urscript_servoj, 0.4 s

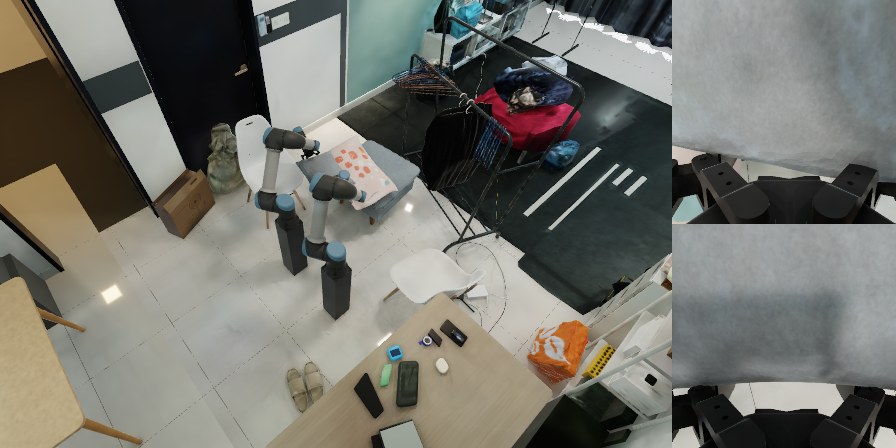R joints -151 -65 116 -153 -78 -44, 407 191 625, 7 28 -96, 96 -27 -1, 85. L joints -148 -50 94 -125 -117 -224, 514 603 581, 13 -46 -88, -96 15 -22, 85. Camera -817 -1176 2728, 39 45 -80, 75 -66 0
servoj([-2.6284, -1.1338, 2.0302, -2.6706, -1.3640, -0.7653]) # right
rq_move(0) # right
servoj([-2.5746, -0.8641, 1.6325, -2.1860, -2.0399, -3.9038]) # left
rq_move(1) # left

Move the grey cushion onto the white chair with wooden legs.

servoj([-2.6756, -1.1687, 2.0730, -2.6777, -1.3510, -0.7928]) # right
servoj([-2.6221, -0.8812, 1.6618, -2.2043, -2.0512, -3.9308]) # left
